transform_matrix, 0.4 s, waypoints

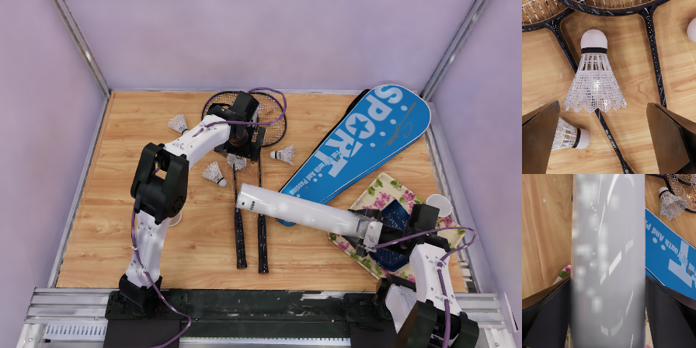R 196 -222 103, 44 84 -32, 83 -25 50, 64. L 438 80 65, 38 -9 -92, -26 -97 -1, 82. Camera -162 14 982, 50 0 -86, 1 -100 1
right matrix: -0.338 0.833 0.438 0.196 0.484 -0.246 0.840 -0.222 0.807 0.496 -0.320 0.103; gripper: 0.064
left matrix: 0.887 -0.256 0.385 0.438 -0.239 -0.967 -0.093 0.080 0.396 -0.010 -0.918 0.065; gripper: 0.082

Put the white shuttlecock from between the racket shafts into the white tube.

right matrix: -0.338 0.833 0.437 0.196 0.484 -0.245 0.840 -0.222 0.807 0.495 -0.320 0.103; gripper: 0.043
left matrix: 0.908 -0.234 0.348 0.440 -0.223 -0.972 -0.072 0.088 0.355 -0.012 -0.935 0.044
